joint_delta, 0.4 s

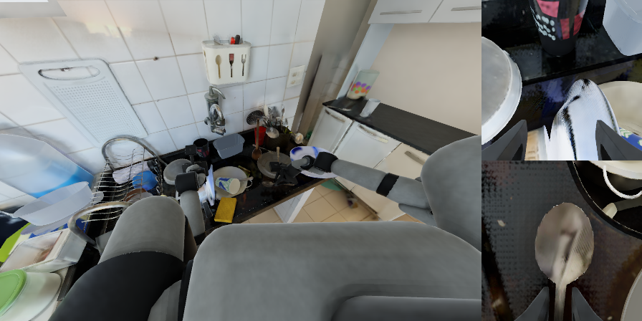R joints -21 53 -42 -111 -2 19 -59, 444 -97 52, -4 54 -84, 100 7 0, 15. L joints 26 3 11 -145 -4 64 -8, 503 276 127, 81 12 -57, 15 -99 1, 45. Torso joints 709. Base. Camera 62 59 609, 70 2 -72, -1 -100 -4

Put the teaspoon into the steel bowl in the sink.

R476441482509489609500485 L500500500500500500500501 B500500500
